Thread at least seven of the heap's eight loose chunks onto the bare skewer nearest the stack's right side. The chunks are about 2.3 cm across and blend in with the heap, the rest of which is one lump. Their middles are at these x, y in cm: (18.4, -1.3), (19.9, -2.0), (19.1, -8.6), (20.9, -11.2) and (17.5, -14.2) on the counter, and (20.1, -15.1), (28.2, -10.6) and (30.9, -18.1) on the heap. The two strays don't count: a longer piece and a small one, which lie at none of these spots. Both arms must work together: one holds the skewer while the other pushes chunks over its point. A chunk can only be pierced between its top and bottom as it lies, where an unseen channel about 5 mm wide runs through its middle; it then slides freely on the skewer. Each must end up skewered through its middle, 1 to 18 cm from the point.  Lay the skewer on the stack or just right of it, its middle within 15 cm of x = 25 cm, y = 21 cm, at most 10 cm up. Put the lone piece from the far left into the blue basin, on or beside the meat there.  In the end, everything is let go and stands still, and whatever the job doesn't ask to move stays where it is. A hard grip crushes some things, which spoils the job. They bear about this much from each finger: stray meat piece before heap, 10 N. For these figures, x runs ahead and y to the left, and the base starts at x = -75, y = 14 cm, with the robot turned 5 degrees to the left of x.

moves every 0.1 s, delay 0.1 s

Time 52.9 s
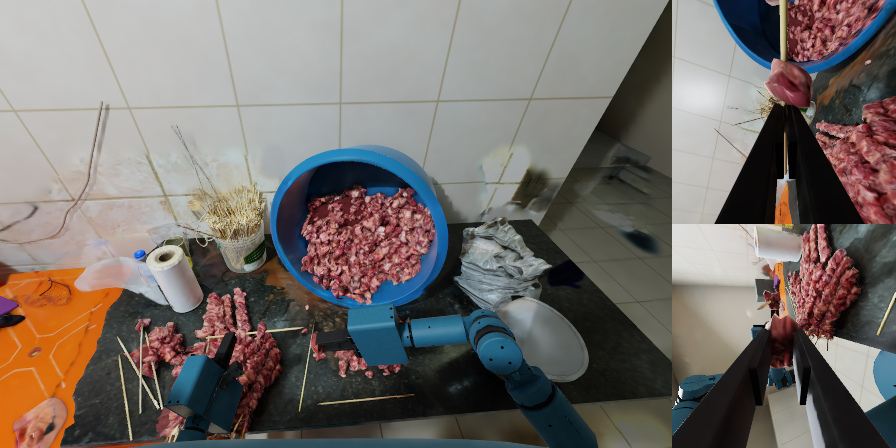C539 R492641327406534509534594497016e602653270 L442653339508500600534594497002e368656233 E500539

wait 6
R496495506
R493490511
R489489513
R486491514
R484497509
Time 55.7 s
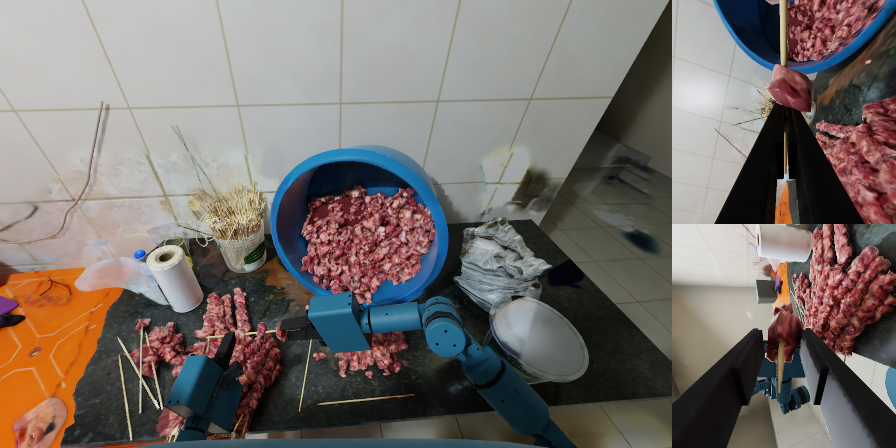C539 R474641333406534508534594498029e592650278 L442653339508500600534594497002e368656233 E500539

R508497499
R516494498
R530489498
R541486497500500499500
R539506502498502486500
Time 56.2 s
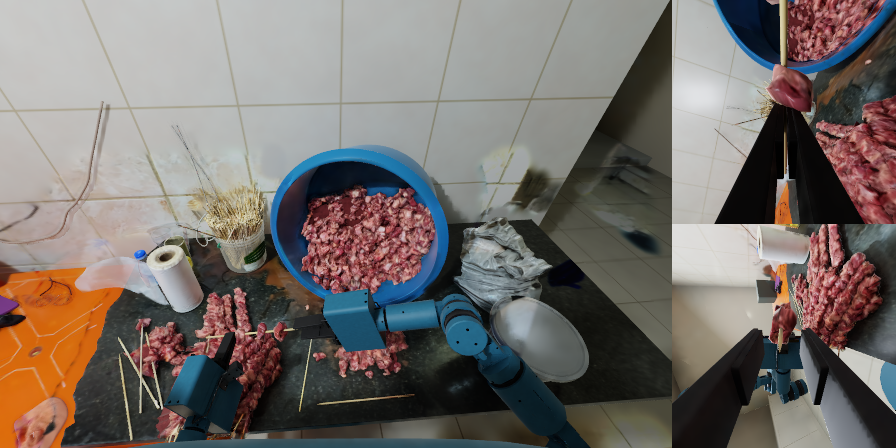C539 R483638333406534508534594497029e597649280 L442653339508500600534594497002e368656233 E500539

R530528507495504474500
R521535509495504470500
R515538510496504469500
R512537510496504470500
R512537509495504470500
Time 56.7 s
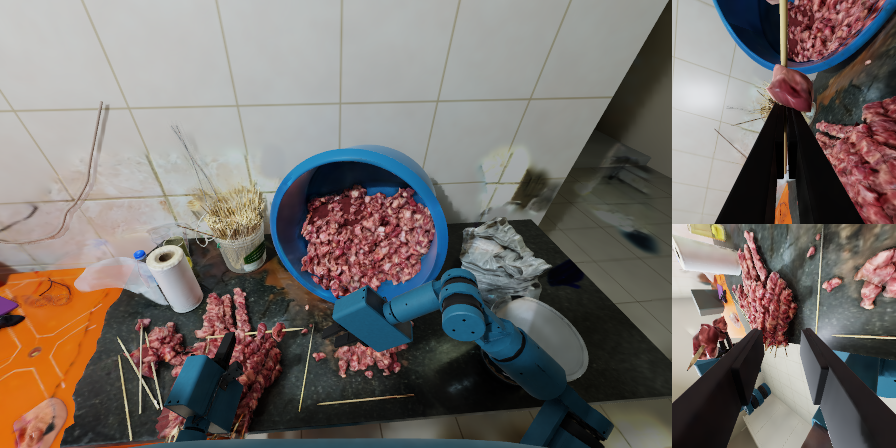C539 R498655336435576509574565485029e597640294 L442653339508500600534594497002e368656233 E500539

R512538510495504469500
R512538510495504469500
R511539509495504470500
R510540508495504472500
R506539505497502483500e473484506
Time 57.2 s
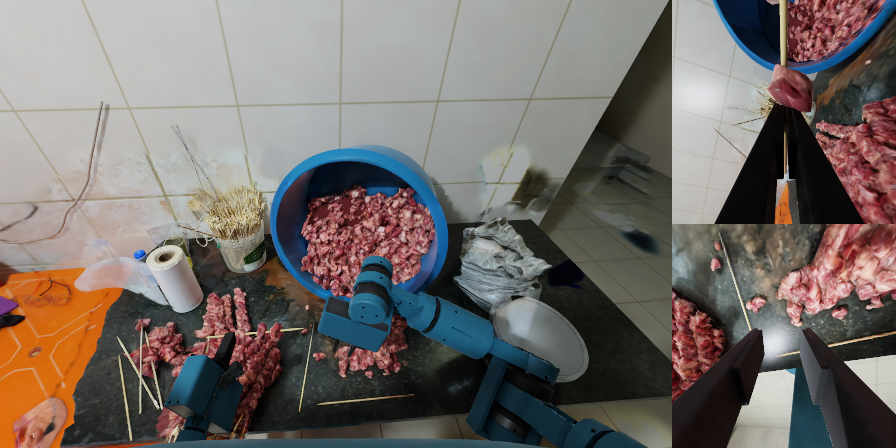C539 R505677341488599503596512474029e579627306 L442653339508500600534594497002e368656233 E500539

R502537501499500493500e489496500
R503529501499500496500
R501519500
R499509499
R500502499
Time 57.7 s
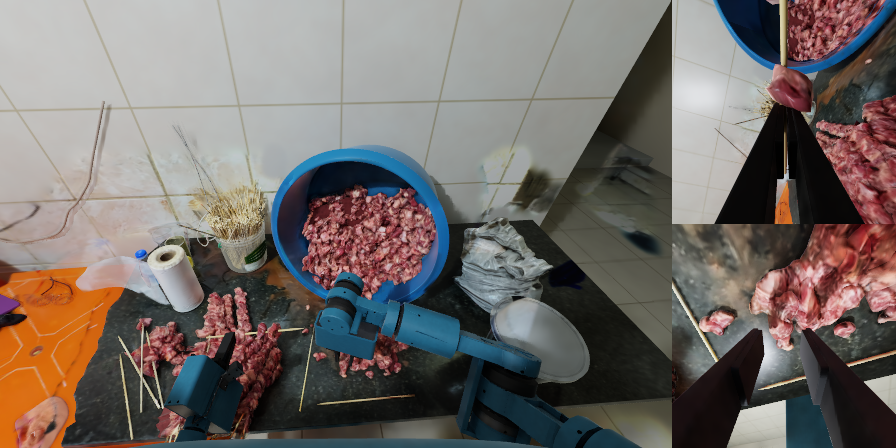C539 R506692342500600501596500472029e572624307 L442653339508500600534594497002e368656233 E500539

hold
hold
hold
hold
hold
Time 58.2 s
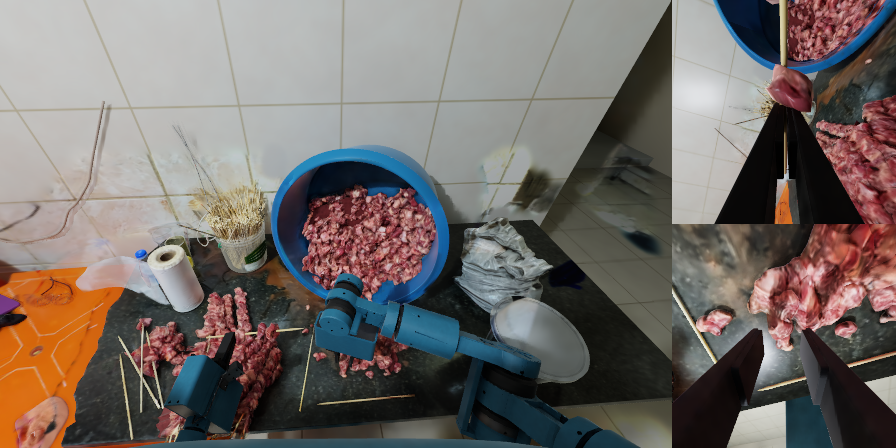C539 R506692342500600500596500472029e572624306 L442653339508500600534594497002e368656233 E500539

hold
hold
hold
hold
hold
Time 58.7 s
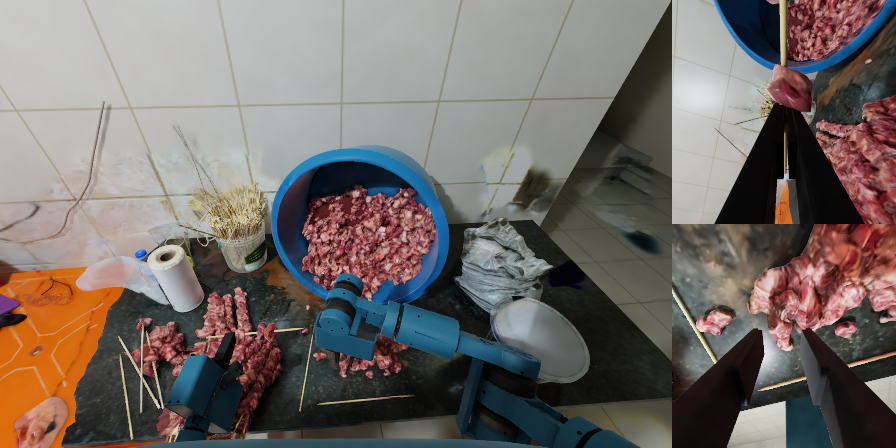C539 R506692342500600500596500472029e572624306 L442653339508500600534594497002e368656233 E500539

hold
R499506501
R499513501
R500515500
R500515500
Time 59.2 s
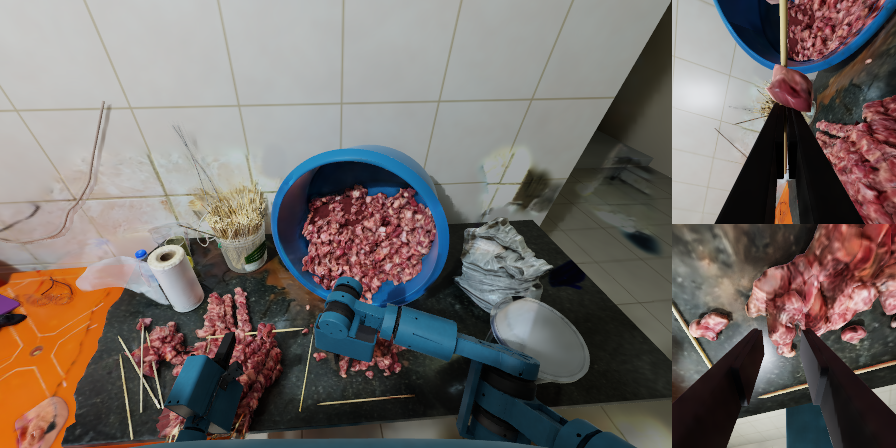C539 R506696343500600501596500472029e571625306 L442653339508500600534594497002e368656233 E500539

R500512500e504498503
R500509499e505496505
R502504501500501500483
R501501500500501500483
R500500500500500500491
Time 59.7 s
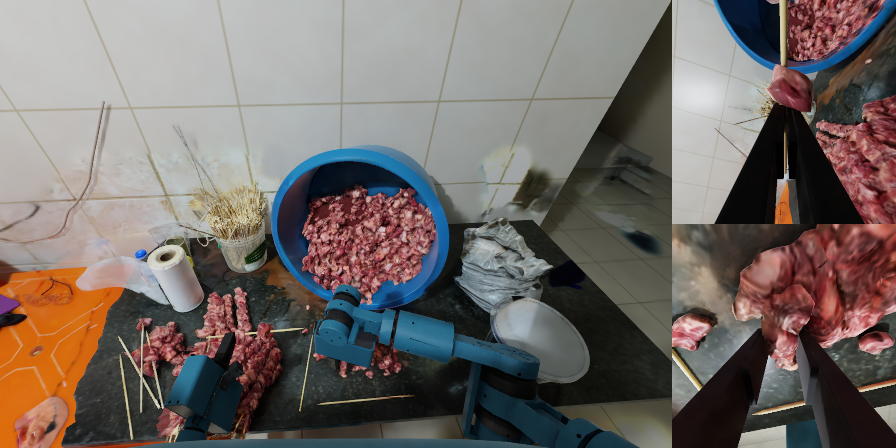C539 R506701342500600500596500473021e572624306 L442653339508500600534594497002e368656233 E500539

R500500500500500500493
R500500500500500500493
R500500500500500500493
R500490500
R500481500500500500504
R498466498502499506500
R497454495502499510500
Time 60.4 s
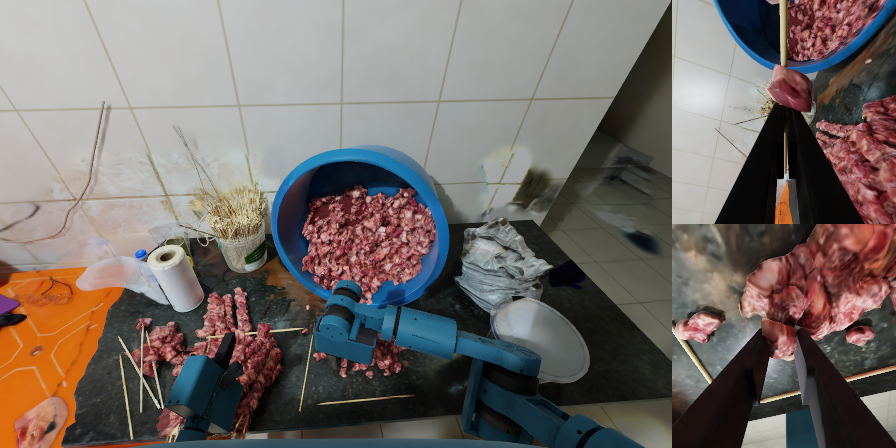C539 R505695342499600500596502473019e575625307 L442653339508500600534594497002e368656233 E500539

R497453490504497521500
R494453485506496531500
R499457482506496532500
R498459481506496531500
R497458481506496532500
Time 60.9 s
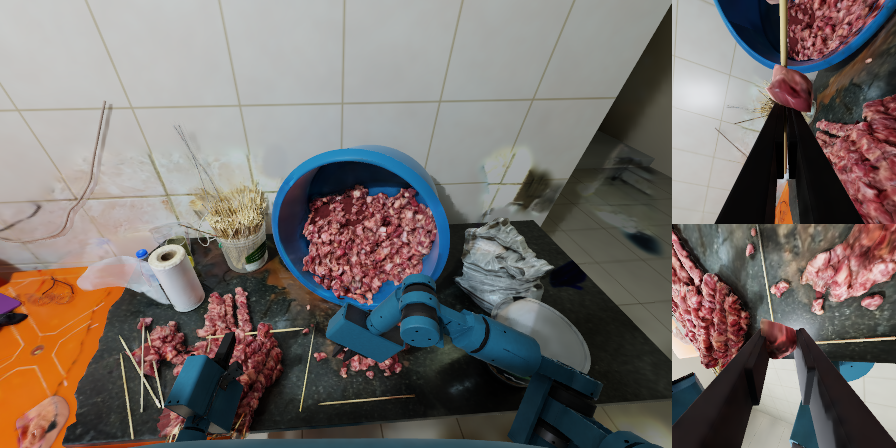C539 R502669335452588508586548481020e600634300 L442653339508500600534594497002e368656233 E500539

R497458480506496532500
R498458480505496532500
R498458480506496532500
R493468491504497523500
R487477500502498515500
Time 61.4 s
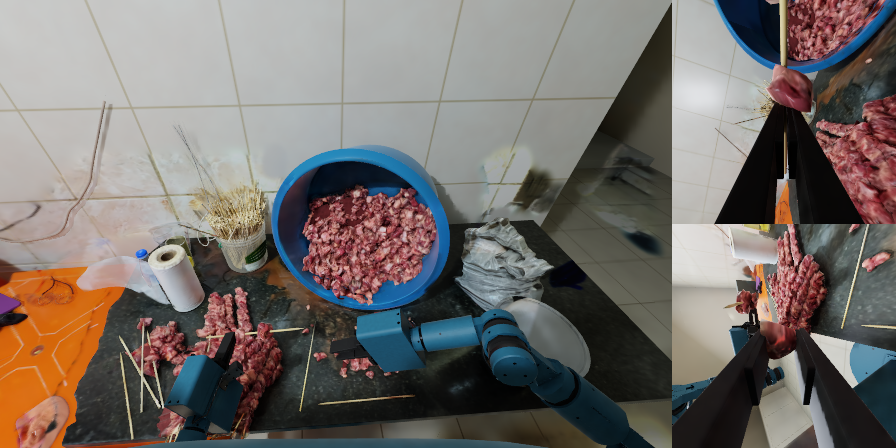C539 R499645325411544510544590496020e619647278 L443653339508500600534594497002e368656233 E500539

R485485504501499508500e485506495
R487496505e482504500
R488499504
R490502501
R494502500
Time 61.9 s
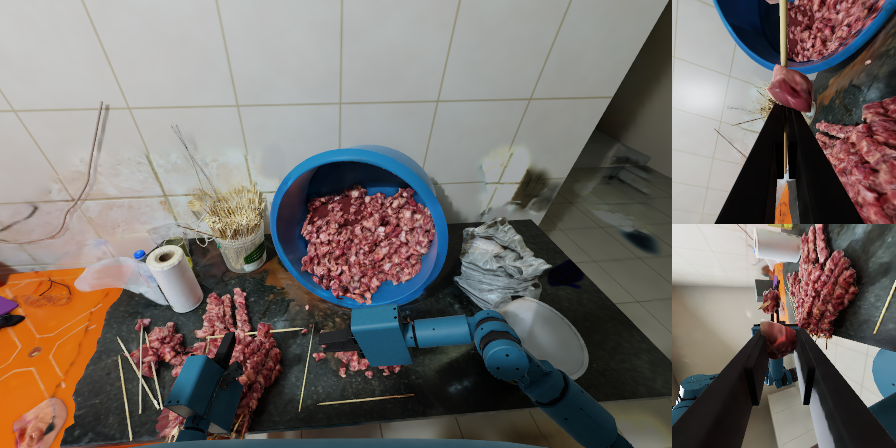C539 R493640326406534509534594497019e615649276 L442653339508500600534594497002e368656233 E500539

hold
hold
hold
R496495505
R491490509501501500500
R487490510
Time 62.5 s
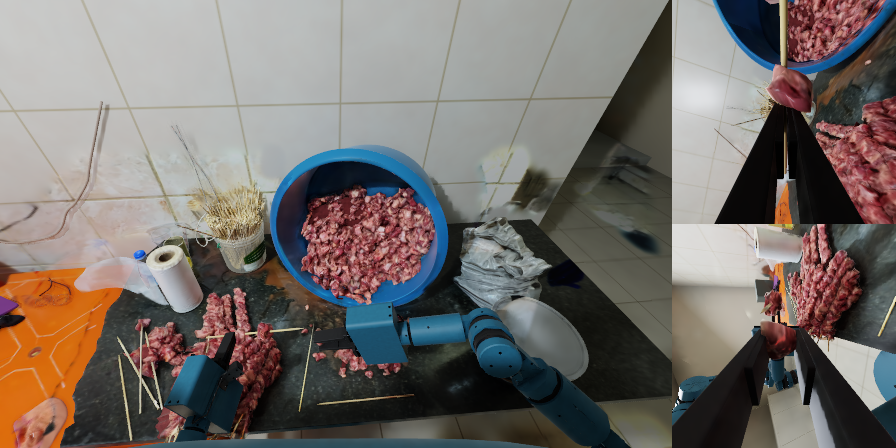C539 R490639328406534509534594498020e613649277 L442653339508500600534594497002e368656233 E500539

R485492509500500501490
R485498505
R484503502500500500504
R480506502
R476507502
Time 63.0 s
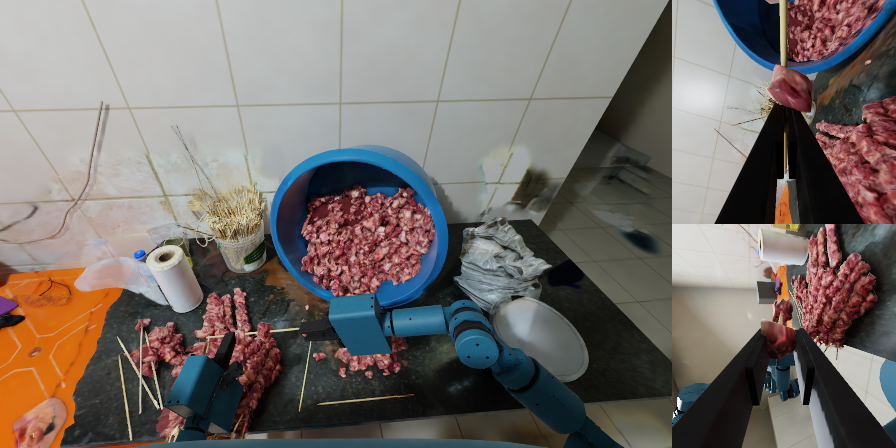C539 R482638331406534510534594498019e606648281 L442653339508500600534594497002e368656233 E500539

R480507501e480502497
R484505500e483502497
R491502500
R498501500
hold
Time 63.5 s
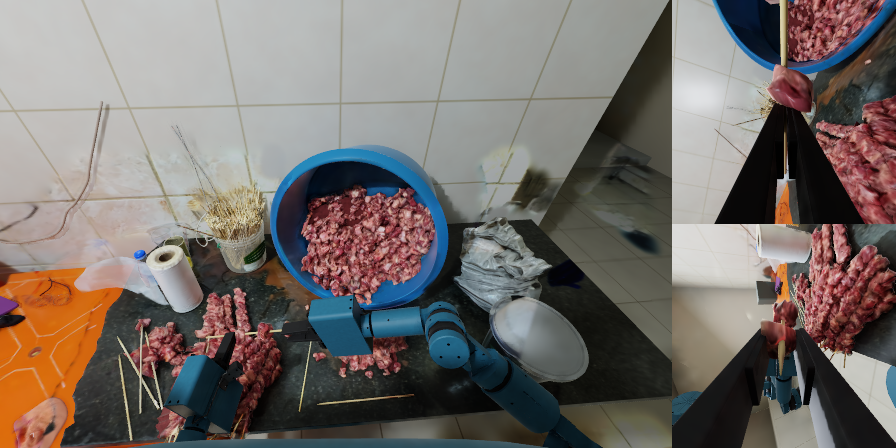C539 R474641332406534510534594498019e598648281 L442653339508500600534594497002e368656233 E500539

hold
hold
R500499500500500500514
R500500500500500500506
hold
hold
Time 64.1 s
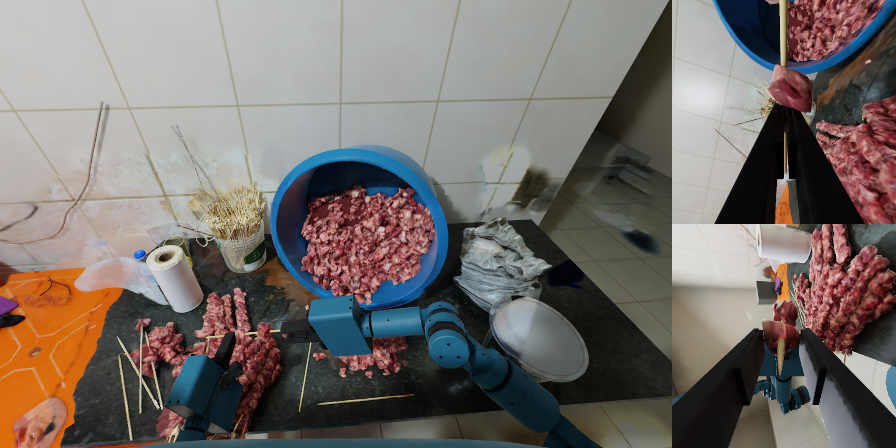C539 R474641332406534510534594498027e598648281 L442653339508500600534594497002e368656233 E500539

hold
hold
hold
R508496499
R516493498
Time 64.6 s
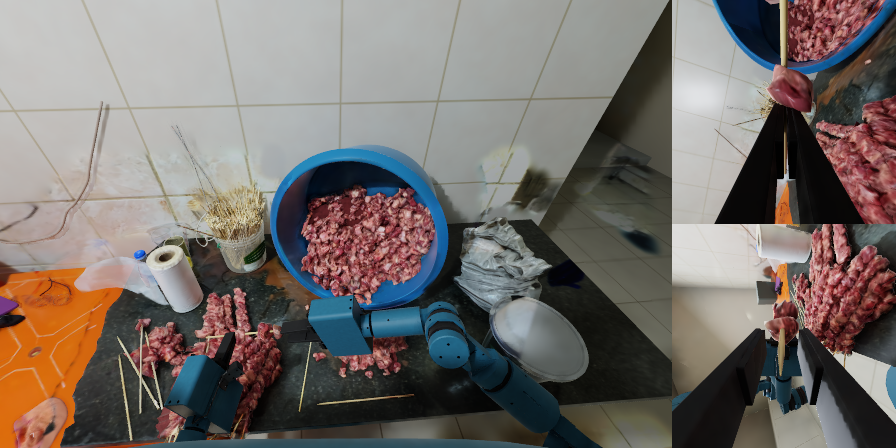C539 R475641332406534510534594498025e599648281 L442653339508500600534594497002e368656233 E500539

R531490498
R542487497
R545507504497503487500
R543528510495504474500
R537535514496504470500
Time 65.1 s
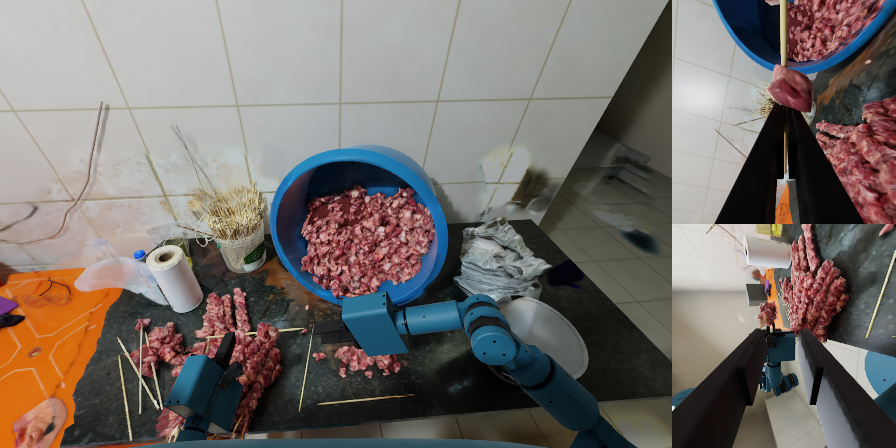C539 R494642332412547510547588493025e609646284 L442653339508500600534594497002e368656233 E500539

R532537515495504469500e489478535
R530539515494504469500e481477535
R529539514494504469500
R530539515494504468500
R530538515494504469500
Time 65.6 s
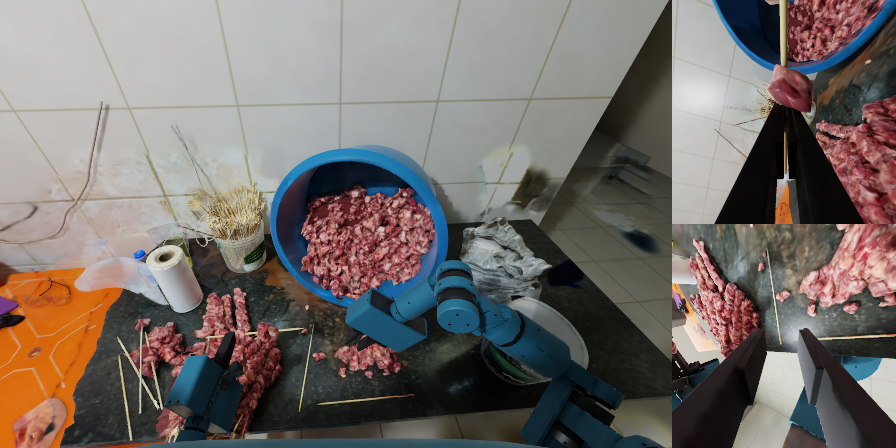C539 R512664339455589507587545480025e604633302 L442653339508500600534594497002e368656233 E500539

R528538513495504471500
R526540512495503472500
R516540508497502482500
R506538504499501493500
R501528500
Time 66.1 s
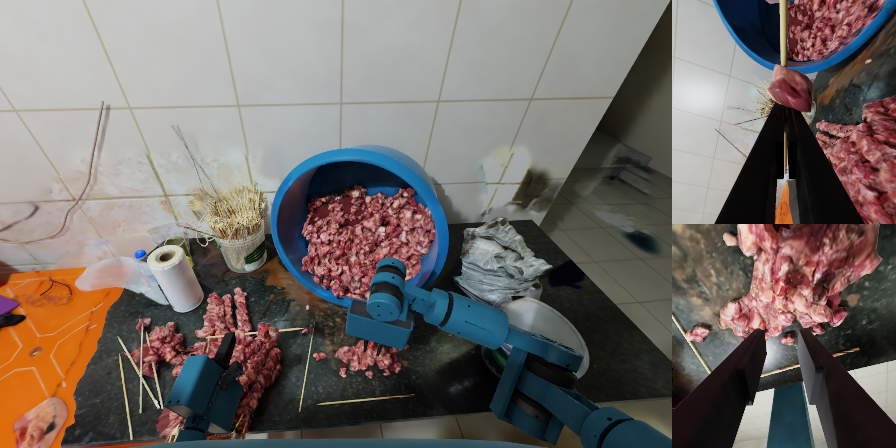C539 R524686345498600501596502472025e590625310 L442653339508500600534594497002e368656233 E500539

R501520499
R500510500
R501503500
hold
hold
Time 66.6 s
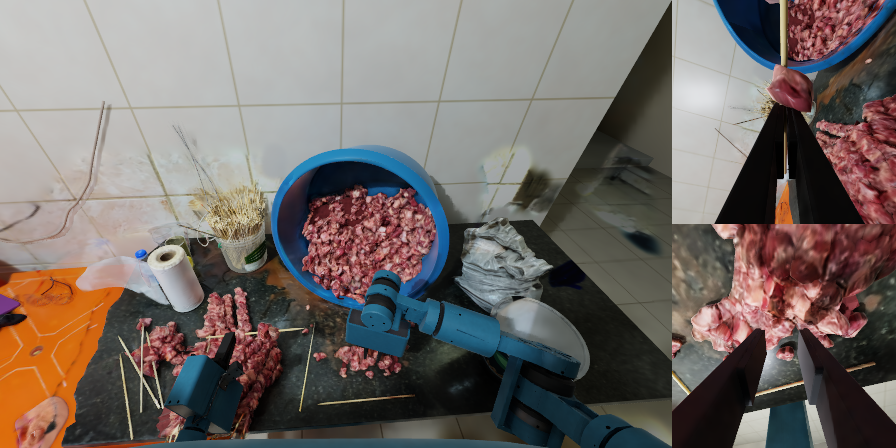C539 R524693345500600501596500472025e589627308 L442653339508500600534594497002e368656233 E500539

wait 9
R500506500
R500512500
R500515499
R500515499
R500512499
R500508500
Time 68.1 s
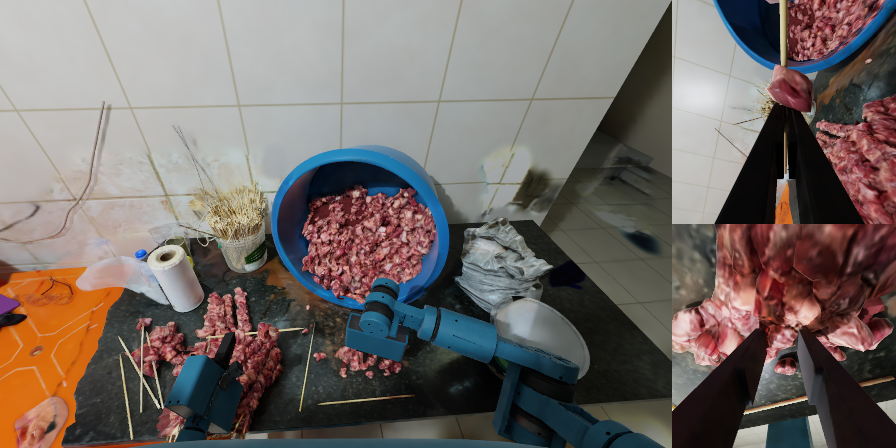C539 R524699345500600501596501472025e589629306 L442653339508500600534594497002e368656233 E500539

R500504500500500500483
R500501499500500500483
R500500500500500500493
R500500500500500500493
R500500500500500500493
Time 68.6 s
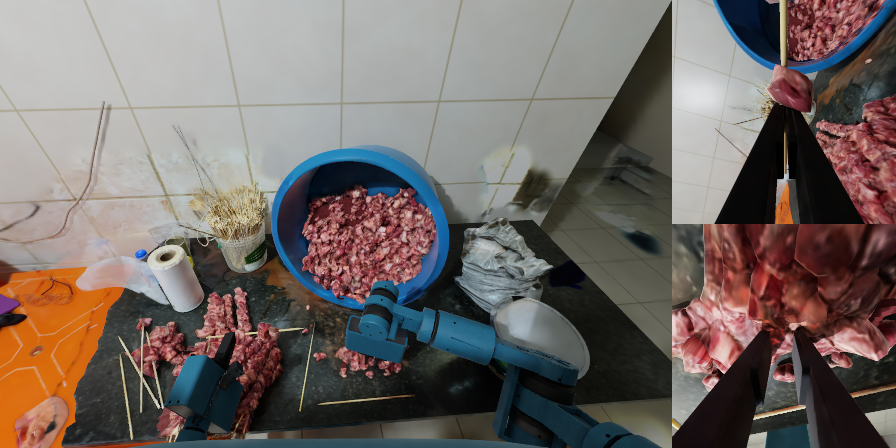C539 R524701345500600501596500472016e589629306 L442653339508500600534594497002e368656233 E500539

R500491500
R500481500
R496465497501500505490
R492454495502499510490
R485453489504497521490
R478454482506496530490
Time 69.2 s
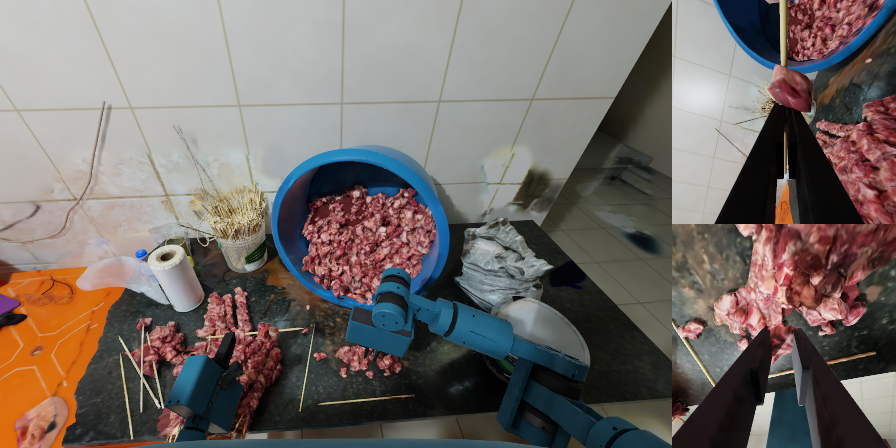C539 R521685343487599503596513474016e595629306 L442653339508500600534594497002e368656233 E500539

R479457478506496532490
R479457478506496533490
R479457478506496533490
R480458478506497532490
R480459478506497531490e513527447
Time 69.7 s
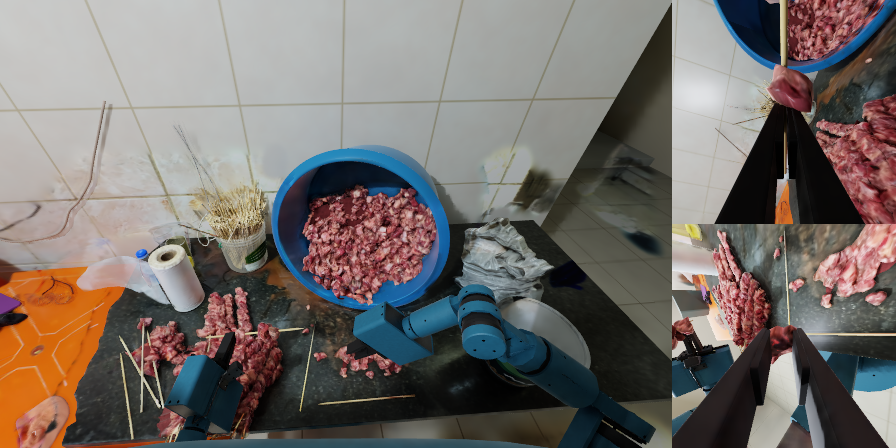C539 R508660332432572510571569487016e614642289 L442653339508500600534594497002e368656233 E500539

R479458477506496532490e506526446
R478466488503497524490
R477473498502498517490
R480485504502499509490
R486497505
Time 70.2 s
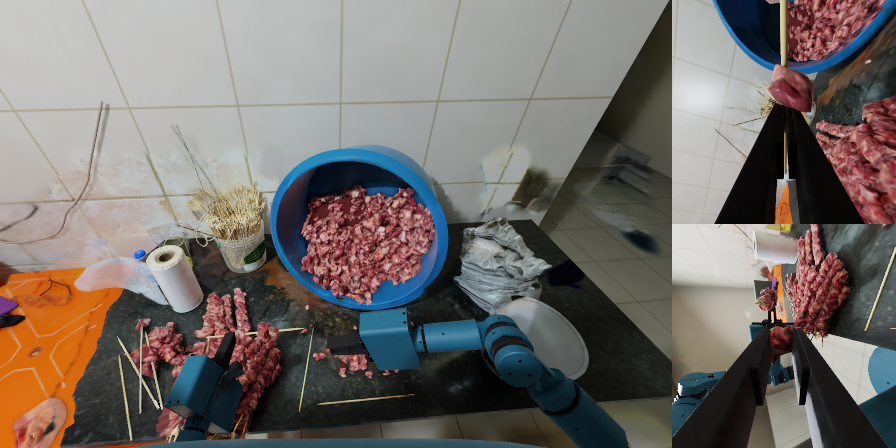C539 R496640325407534510534594498016e615651272 L442653339508500600534594497002e368656233 E500539

R489500504
R490502502
R494501501
R499500500e494502498
Re496502498
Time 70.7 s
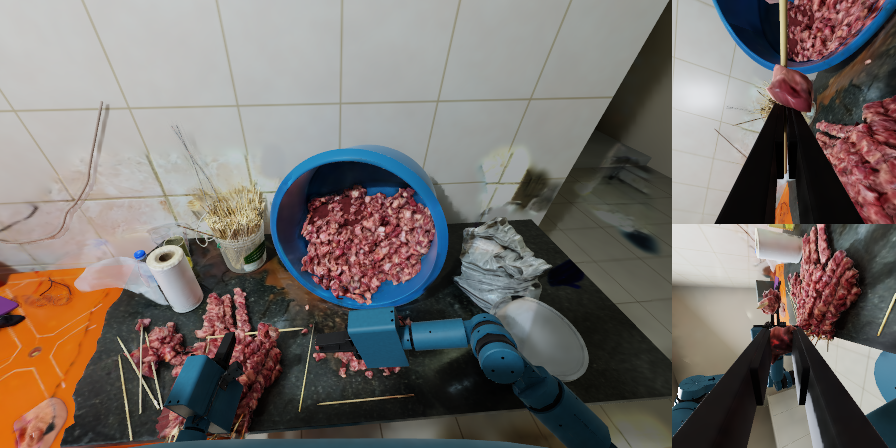C539 R492641326406533510533594498016e611651273 L442653339508500600534594497002e368656233 E500539

hold
hold
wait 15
R496495506
R492491512
R488490514
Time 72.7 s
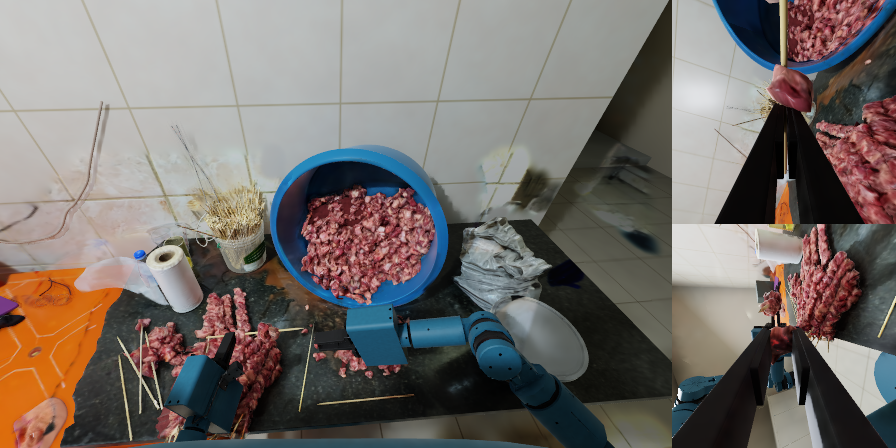C539 R491640328406533510533594498016e609651274 L442653339508500600534594497002e368656233 E500539

R486491514499499501490
R485497508
R484502504
R480506502
R476508502
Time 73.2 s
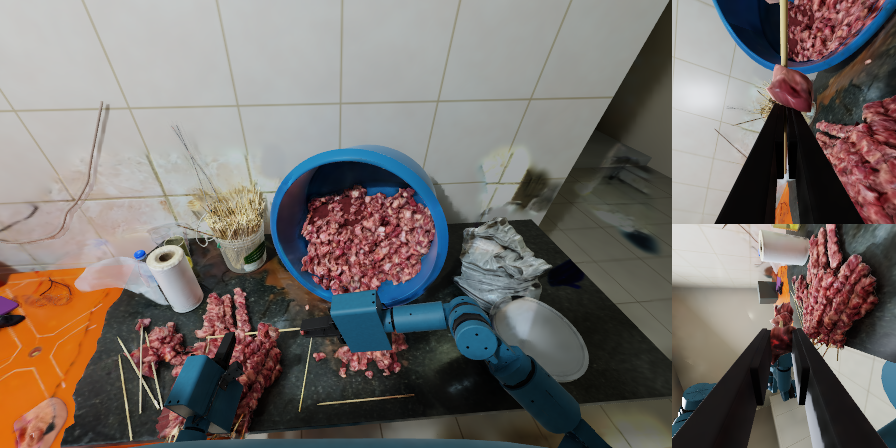C539 R483638333406533509533595497016e603649280 L442653339508500600534594497002e368656233 E500539

R478507501
R483505501
R491502500
R498500500
hold
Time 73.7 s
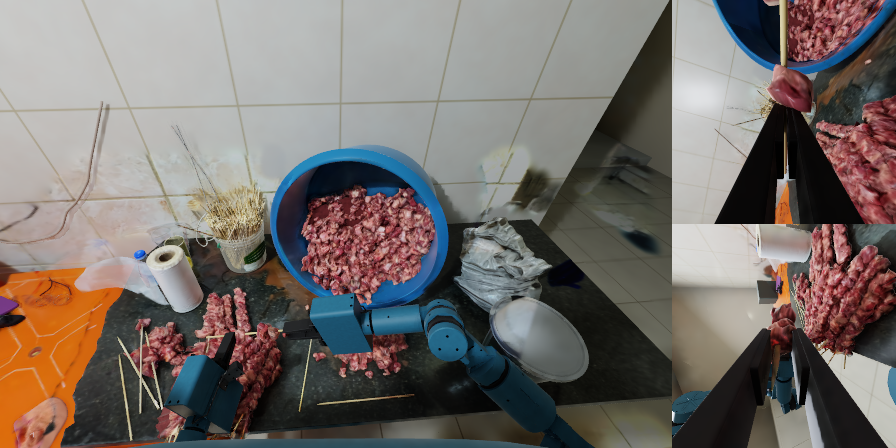C539 R475641333406533509532595497015e596649280 L442653339508500600534594497002e368656233 E500539

hold
hold
hold
hold
hold
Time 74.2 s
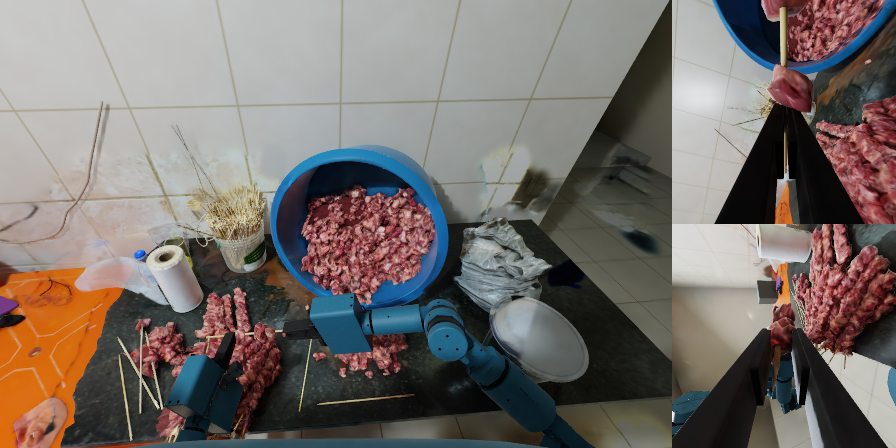C539 R475641333406533509532595497015e596649280 L442653339508500600534594497002e368656233 E500539

hold
hold
hold
hold
hold
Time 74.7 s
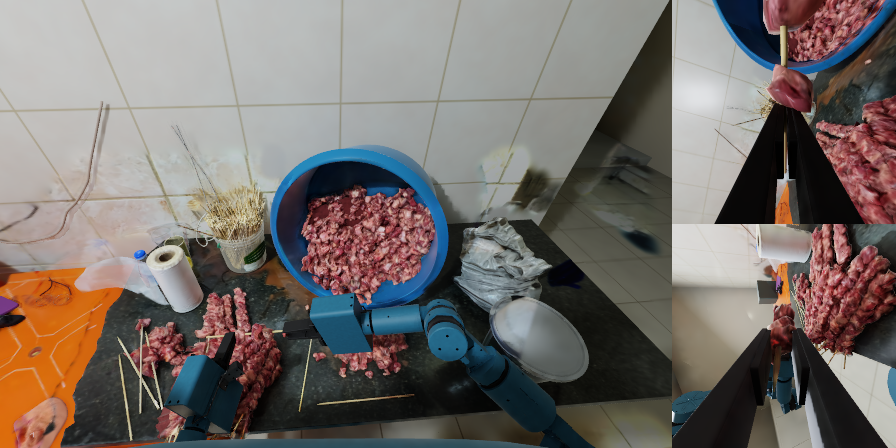C539 R475641333406533509532595497015e596649280 L442653339508500600534594497002e368656233 E500539

hold
hold
R500500500500500500514
R500500500500500500510
hold
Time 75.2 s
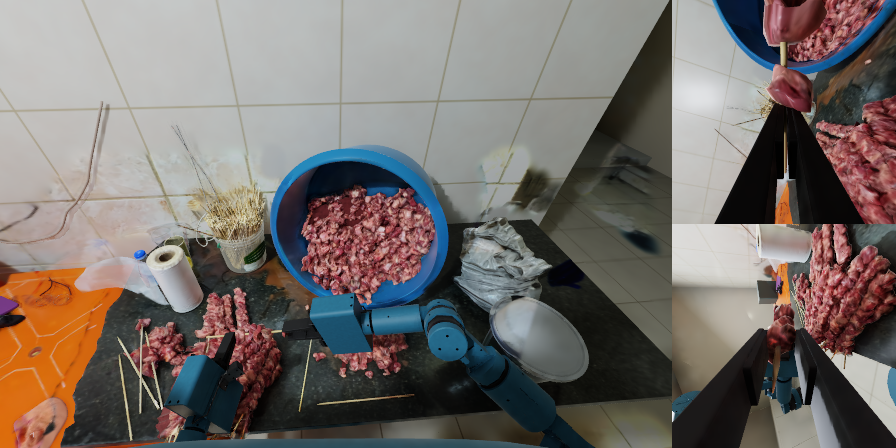C539 R475641333406533509532595497021e596649280 L442653339508500600534594497002e368656233 E500539

hold
hold
hold
hold
R509497499
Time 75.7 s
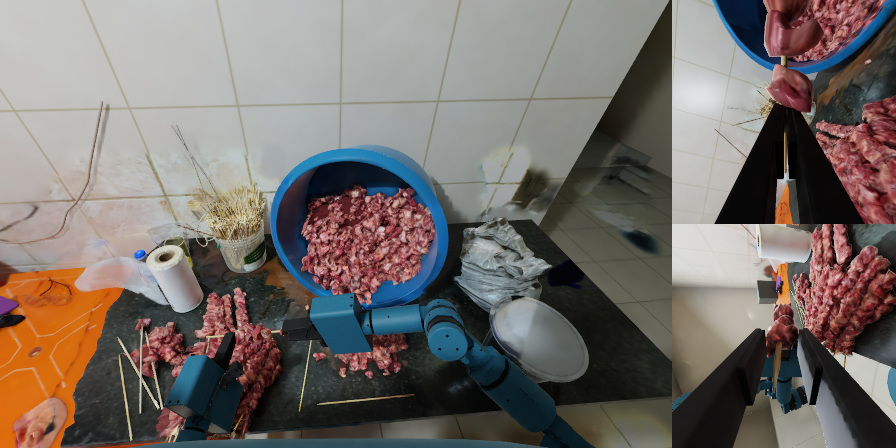C539 R475641333406533509532595497025e597649280 L442653339508500600534594497002e368656233 E500539

R518494498
R533490498500501499500
R545487497500501498500
R546507504495506487500
R545529513490511475500
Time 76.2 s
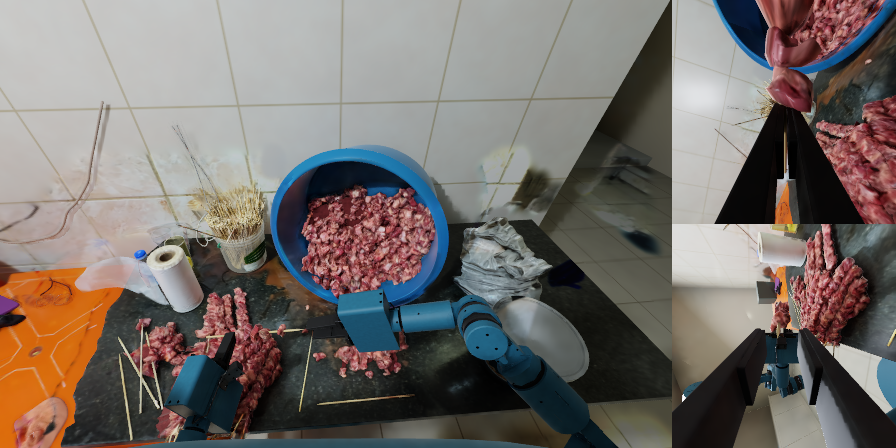C539 R490639333408538510538592494025e606648281 L442653339508500600534594497002e368656233 E500539

R540534515490511471500
R537536516490511471500
R535537516490511471500e484482529
R534537516490511470500e478481528
R533536516489512471500
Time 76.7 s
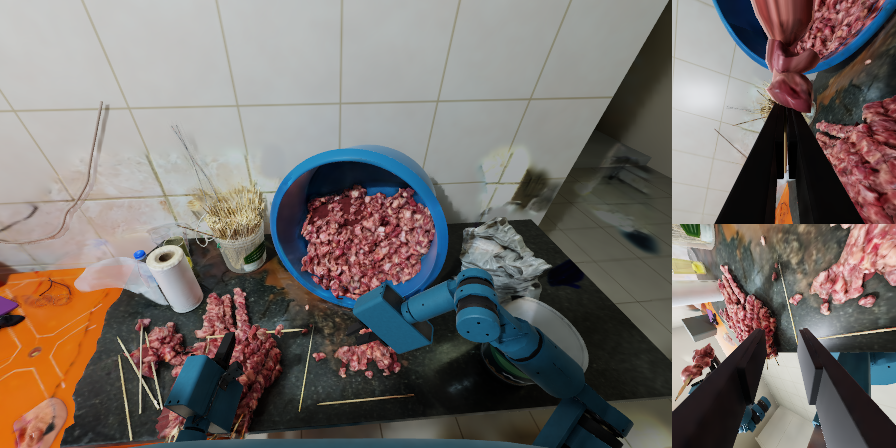C539 R512659340445582514575556465025e605639294 L442653339508500600534594497002e368656233 E500539

R534536516489512471500
R532536515490511472500
R532538514490510473500
R520539509494507482500
R509540505497503491500
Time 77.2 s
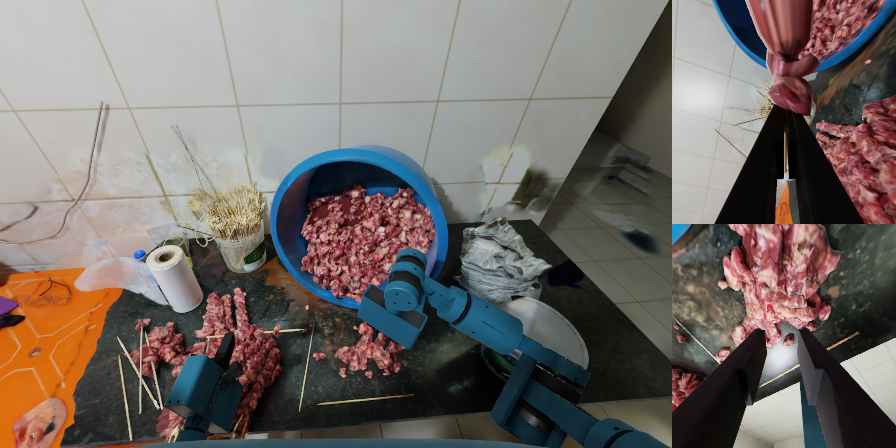C539 R529680348495600502582506443025e593629306 L442653339508500600534594497002e368656233 E500539

R505531500498501497500
R502521499
R500511500
R500503500
hold
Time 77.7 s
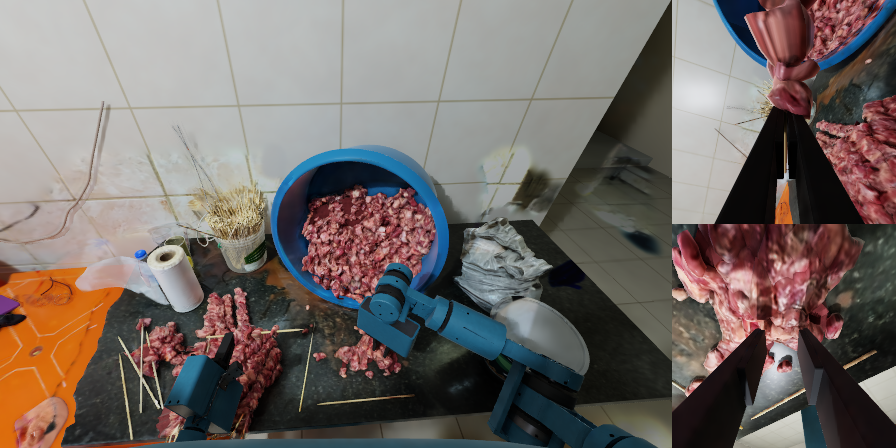C539 R531692349500600500581501441025e590631305 L442653339508500600534594497002e368656233 E500539

hold
hold
hold
hold
hold
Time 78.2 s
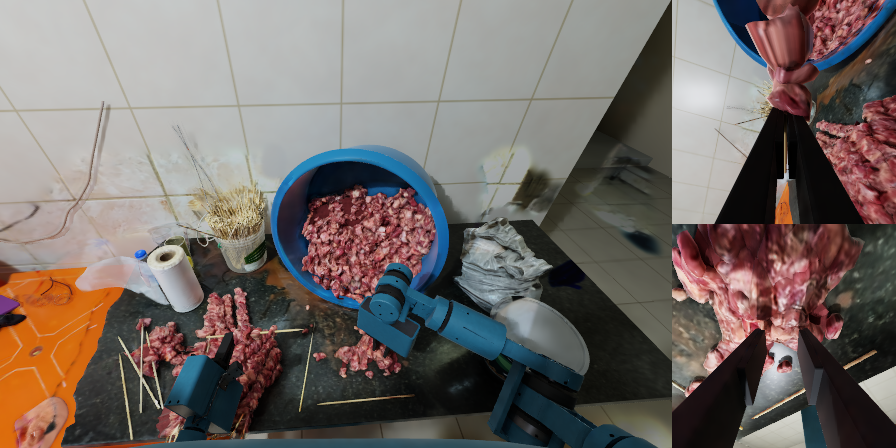C539 R531692349500600500581501441025e590631305 L442653339508500600534594497002e368656233 E500539

hold
hold
hold
hold
hold
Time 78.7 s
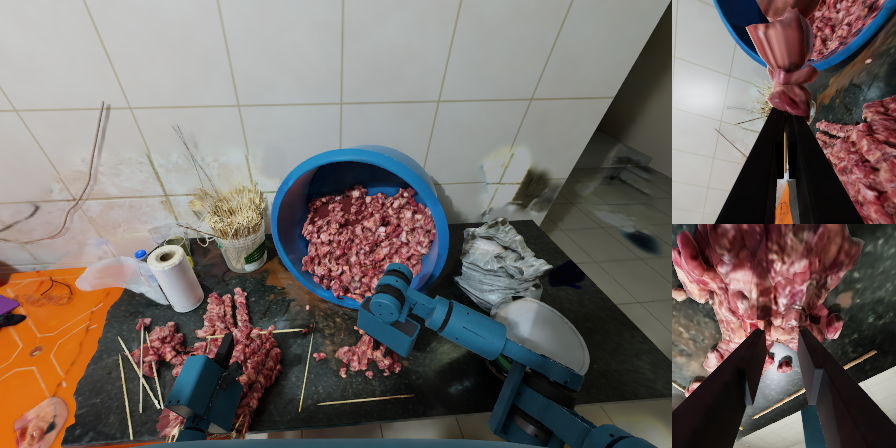C539 R531692349500600500581501441025e590631305 L442653339508500600534594497002e368656233 E500539

R500506500
R500513500
R501515499
R501515499
R500511500
